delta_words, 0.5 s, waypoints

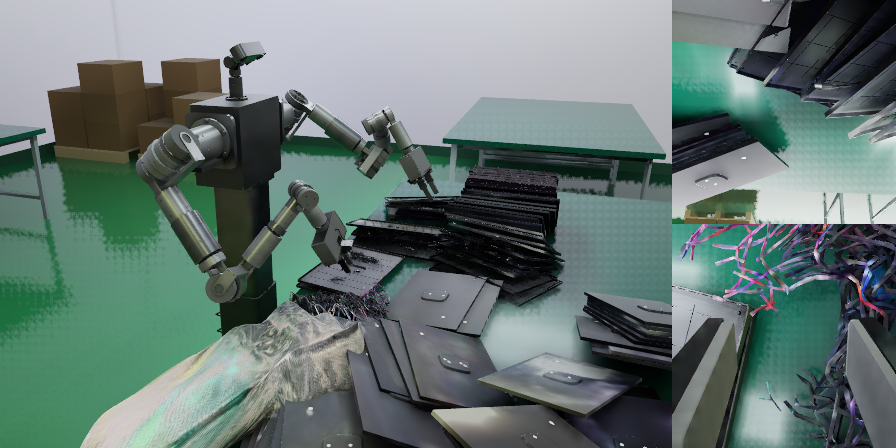R 36 733 1644, 47 86 21, -19 33 -92, 30. L 323 585 1903, 49 84 -23, 37 4 93, 80. Camera 905, 0 34 94, 100 0 0

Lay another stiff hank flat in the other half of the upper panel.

R left 82 down 31 near 163 tipnear 16 cw 5 tipleft 3 close 1 L away 1 tipaway 3 cw 5 tipright 2 close 1
